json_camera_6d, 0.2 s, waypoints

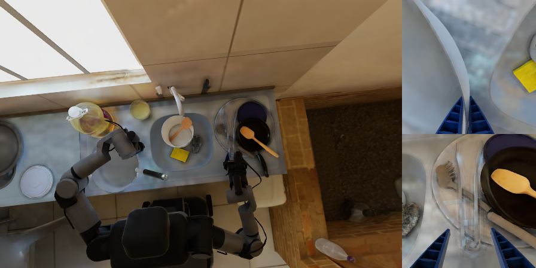R 181 117 1235, -1 -59 81, 100 -2 -1, 54. L -348 105 1190, -9 22 97, 88 -45 18, 6. Camera 1453, 0 -14 -99
{"right": {"position": [0.181, 0.117, 1.235], "rotation": [-0.017, -0.808, -0.588, 1.000, -0.017, -0.006], "gripper": 0.054}, "left": {"position": [-0.348, 0.105, 1.190], "rotation": [-0.473, -0.868, 0.150, 0.877, -0.446, 0.180], "gripper": 0.006}}

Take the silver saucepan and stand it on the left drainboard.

{"right": {"position": [0.180, 0.117, 1.235], "rotation": [-0.018, -0.810, -0.585, 1.000, -0.020, -0.004], "gripper": 0.055}, "left": {"position": [-0.386, 0.125, 1.230], "rotation": [-0.398, -0.907, 0.138, 0.875, -0.330, 0.354], "gripper": 0.000}}
